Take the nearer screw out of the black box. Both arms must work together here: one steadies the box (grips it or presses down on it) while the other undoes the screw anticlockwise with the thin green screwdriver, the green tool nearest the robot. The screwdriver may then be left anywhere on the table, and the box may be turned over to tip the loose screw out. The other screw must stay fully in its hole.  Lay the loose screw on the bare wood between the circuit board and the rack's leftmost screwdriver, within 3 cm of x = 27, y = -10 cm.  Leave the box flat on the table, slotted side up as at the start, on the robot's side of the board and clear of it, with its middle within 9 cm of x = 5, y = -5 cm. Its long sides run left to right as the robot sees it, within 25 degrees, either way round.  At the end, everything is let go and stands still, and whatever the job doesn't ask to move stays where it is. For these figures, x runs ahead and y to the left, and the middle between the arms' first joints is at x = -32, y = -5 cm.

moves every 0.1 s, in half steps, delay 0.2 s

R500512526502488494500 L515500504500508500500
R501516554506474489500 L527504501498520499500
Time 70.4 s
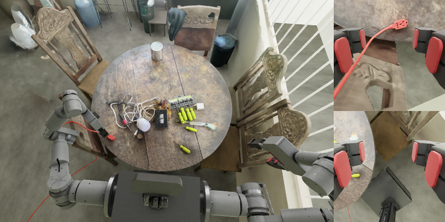C566 R625737294505597525569514429106e656664222 L390793345499600498568499427106e352728318

R503532591508458483500 L549504505500532497500e509474512
R503544616512446479500e494490523 L565506508500540497500e516468518
R503548626511442476500e492488524 L571504510500544497500
R504544628511442476500 L569504509498544499500
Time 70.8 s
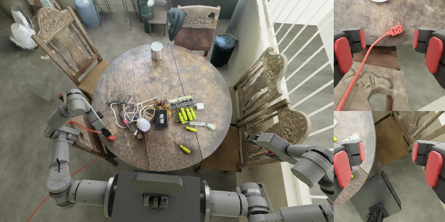C566 R625744307508595529585509448106e656663226 L398793347500600498556498417106e355725320

R503544626511440476500 L571504510498542499500
R504546625513442477500 L571504510500542497500
R494548625515452484500e505510532 L569504509500544497500e545492517
R485548623519460489500e505510529 L569506509500544497500
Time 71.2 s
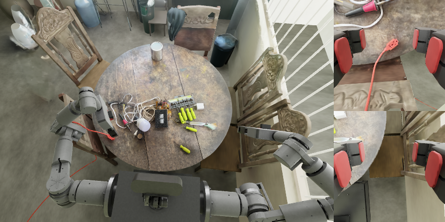C566 R626755332509591539599494490106e656663234 L413793350502600498528497404106e364723325

R471546622524474501500 L570506511500544497500
R461548622528486509500 L570504511498544496500
R454550621530492516500 L569504509498542496500
R449548620532492517500 L569504509500542497500e569504509
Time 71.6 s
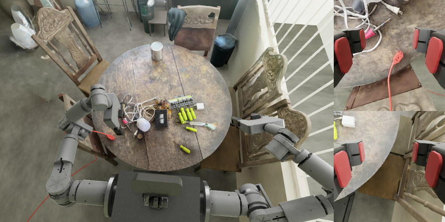C566 R622767357502585553599490513106e658667242 L428793353505600497496497400106e375720328

R442548597530488516500 L569506509500544497500e575506508
R432550577530484516500e524560531 L571506510500544497500
R417550534530474516500 L570506511500542497500
R399556502532466515500 L573504511500542497500
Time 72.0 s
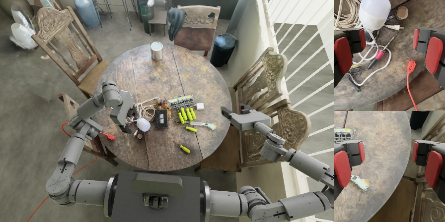C566 R611779378488571569598499518106e662676248 L443793355507600495465498406106e388719330

R379566464533456513500e543606488 L569506509500544497500e575488495
R361582432536448513500e532596502 L568504510501544498500e577488492
R353604390535442510500e520582513 L565510510503542500500
R339628349535434510500e511580531 L565512510504544498500
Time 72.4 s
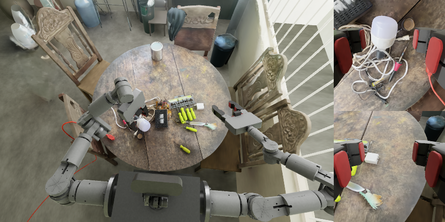C566 R597782384474557578596504529106e667689250 L458793358508600494438500421106e401715330

R323636298530428511500e506574535 L561516510506544499500
R303636252526424515500e502574537 L557518509507544501500
R290624219521422519500e499578540 L553524511510544500500
R293606206517426521500e496584545 L550528511513544500500
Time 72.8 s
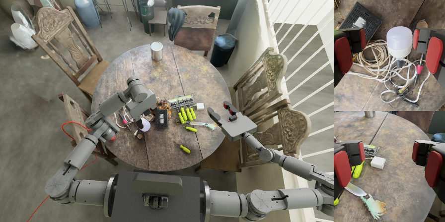C566 R589788380464544582592500540106e669697253 L472795361507600495417503444106e414710327

R319580222512436520500e490588548 L547530509514542501500
R382546296508460516500 L545534507513542503500
R430520375511478511500 L548534507513544503500e531534486
R438522388511480509500 L547532509514544501500e527540488
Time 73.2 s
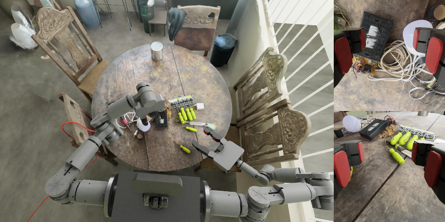C566 R559807333431533565569503572106e668711260 L482799365507600503404507473106e420711325

R449518409508482506500 L535528504510534500500
R464512436506488505500 L526522503507526501500
R482502471505494504500 L513514500504514501500
R495498496 L502508497
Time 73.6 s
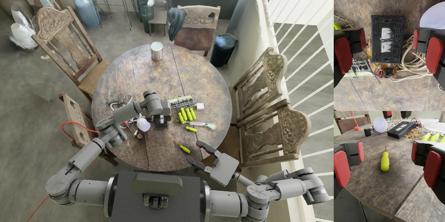C566 R547811311422525557559502580106e665725265 L490804367508599510400508500106e425716323

R501496506 L498506496
R502496507 L499506494
R501496506 L498506496
R499498504 L498506496
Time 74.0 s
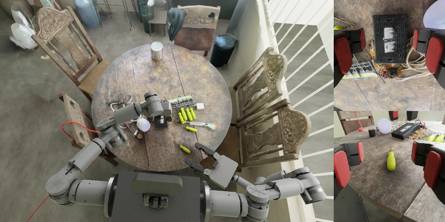C566 R546812308421523556558502581106e664728265 L492805367509599511400508504106e425717323

L500504497
hold
hold
hold
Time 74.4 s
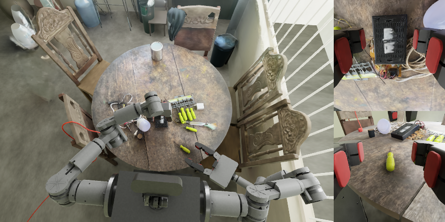C566 R546812309421523556558502581106e664728266 L492805367509599511400508505106e425717323

R495506506 L503528502499496504500
R489510511502500501500 L505556504499492507500
R480520520503500502500 L505554504499496504500
R473526525503502505500 L503540505
R474530523 L503534505
R478534518 L502532504
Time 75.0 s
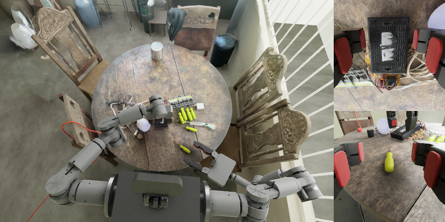C566 R543814312420521557558501581106e661733268 L492815367505599511400505502106e428715322

R485530513 L502526501
R489524507 L502520501e498518499
R496514502 L500510500
hold
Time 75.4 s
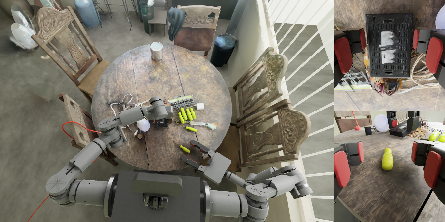C566 R539821316420520557559501581106e657740271 L493820368505599511400505502106e428716322

hold
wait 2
R500504500
R500506500
R500504500
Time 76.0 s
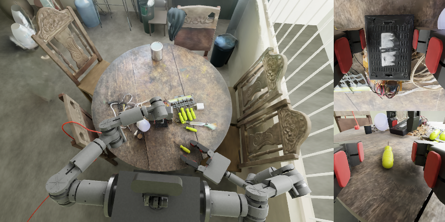C566 R539822316420520557559501581106e657742271 L493821368505599511400505502106e428717322

R500502500
R500504500
R500504500
R500504500
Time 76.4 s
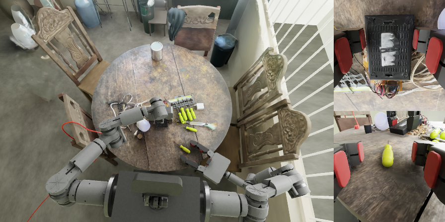C566 R539823316420520557559501581106e656742271 L493821368505599511400505502106e428717322

R500504500
R500504500
R500504500
R500504500
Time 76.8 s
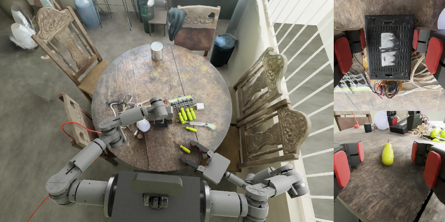C566 R539824316420520557559501581106e656743271 L493821368505599511400505502106e428717322

R500506500
R500506500
R500500500
R500500500
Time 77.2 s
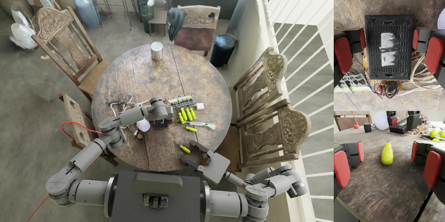C566 R539824316420519557559501581106e655744271 L493821368505599511400505502106e428717322

R501500498
hold
R500500500500500500460 L500500500500500500460
R500502500500500500460 L500500500500498500460
R500502500500500500460 L500500500500500500460
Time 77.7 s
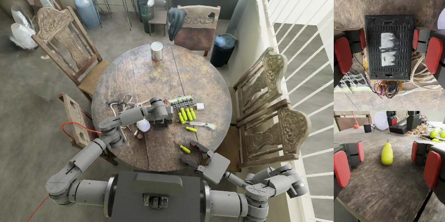C566 R539824316420519558559501581075e655744271 L493821368505599511400505502099e428717322

R500500500500500500460 L499500502500500500460
R500500500500500500483 L500500500500500500460
R500500500500500500490 L500500500500500500460
R500486500 L501490496500500500460
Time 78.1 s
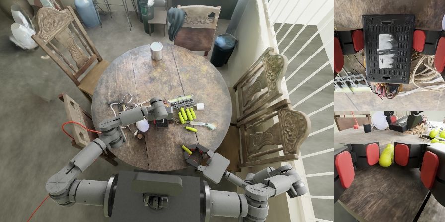C566 R539824316420519558559501581009e655744271 L493821368505599511400505502075e428717322

R502470501 L500478490
R511454509 L498464480e493516502
R520444516 L497456475e494522501
R524454518 L496464479
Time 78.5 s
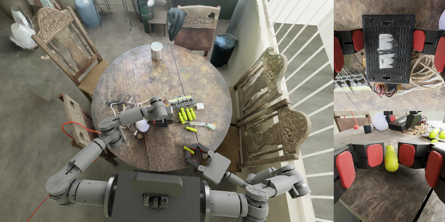C566 R540821316421520557559502581003e657741271 L492819366505599511400504502075e427716322

R520468516 L498474480
R511486509 L499488489
R503496502 L500496497e501512498
Le502512497
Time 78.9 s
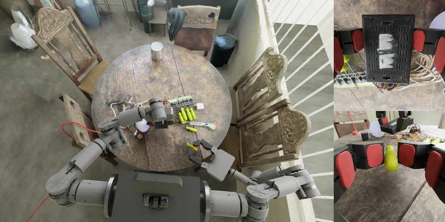C566 R544812320421519558559502580003e661732270 L492812362505599511400504502075e427718322

hold
hold
hold
hold
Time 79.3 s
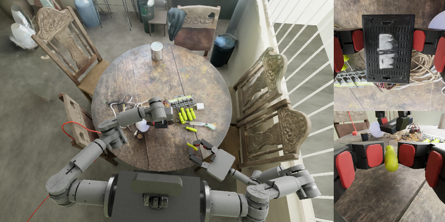C566 R544812320421519558559501581003e662730269 L492811362504599511400504501075e427719322

R504494518496502499498 L505502487497484498490
R510488536490504500498 L514502473494470495490
R518478562482508501498 L526500454489450491490
R523472581474512500498 L530500442486436489490
R523470587473512499498 L532502436484430488490
R522470586474512500498 L534502437484430488490
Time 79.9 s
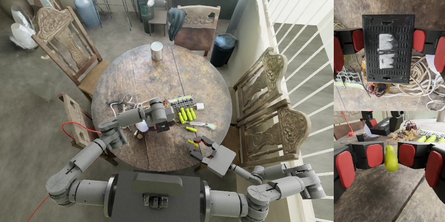C566 R546809328423525558562511578003e663722269 L495812355507600506404508473075e427719322

R520470579470518502498 L532502436484430488490
R518470575468522503498 L531502438484430488490
R514472567464526504498e496442492 L531502438484430488490e498560486
R510472561462528506498e494448498 L531502438484430488490e498562483
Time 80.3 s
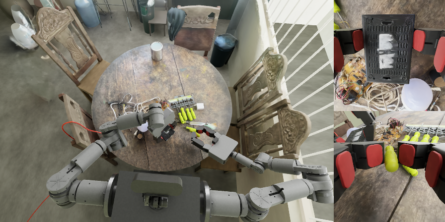C566 R550804345429538560570527566003e666707266 L503811342515599501431510428075e426726321

R504470556460532509498 L532512439486438489490
R505474552457534510498 L532522439486446489490
R503474545454536510498 L529540449491462493490
R501472541455538508498 L525556458492476497490
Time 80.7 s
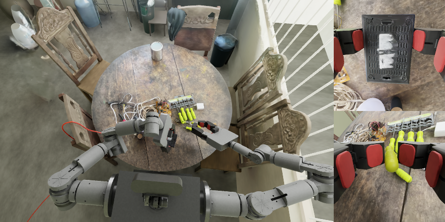C566 R552799358440552561580546539003e663695266 L510813329524597499474505404075e425738318

R499478530457540507498e405368553 L515550474497488498490
R497476523458538505498 L507536488
R495484503459538504498 L502518494500500500540
R491484493459540504498 L502504501500500500540
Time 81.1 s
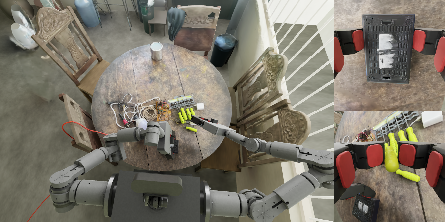C566 R552794365453568556582557500003e649674274 L514823321526596498489501401075e425747314

R490490484460540502498 L502496501500500500540
R488490480460538502498 L500490500500500500504
R487492475462540500498 L500490500500500500512
R485494470462542500498 L500490500
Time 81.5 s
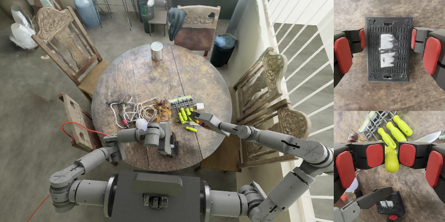C566 R551792363466583545575552459003e622652277 L514824321526596498489501401104e424749314

R484498465464542500498 L492494501499500489500
R487500462467544497498 L485498503498500476500
R486502456469546494498e362500481 L471506505496500459500
R484504452472548493498 L464504504496500446500
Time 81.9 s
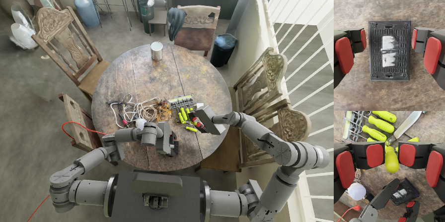C566 R549791357478593529556537426003e593644274 L514821322533594498489502401106e418752313

R485506448475550493498 L459504504494498442500e316626392
R486506446476550492498 L456506504494500442500e329600361
R485506448476550492498 L458508502494500442500
R485508448475550490498 L458506502494498442500
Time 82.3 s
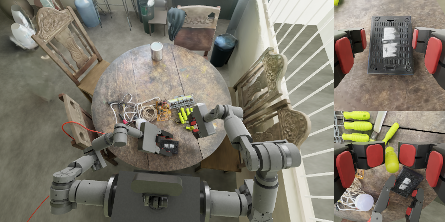C566 R546792347491598516526518405002e569646272 L507821323566575496489504401106e385773300

R489508456479538494498e485526529 L469502504496498454500
R493506467485528496498e511512529 L477502500494500465500
R501502486492514497498 L487504497498502483500
R501500496 L497500498
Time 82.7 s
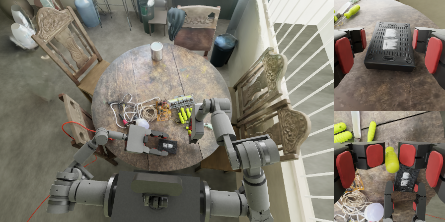C566 R543793338499600502495502400002e559652274 L501820324589545494491505401106e362781276

hold
hold
hold
R498516499 L491508498502504501500
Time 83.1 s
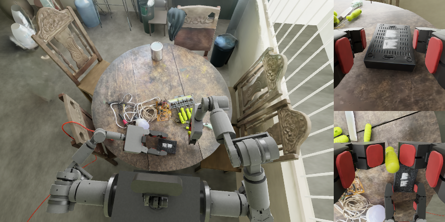C566 R543793337500600500491500400002e560653276 L499820325591541494491504400106e361781275

R500532500 L482514496502510501500
R500544500e517508524 L482514496500512500500
R500550500e522510530 L482514496503512500500
R500544500 L488514499504508501500
R500536500 L493512499504504501500
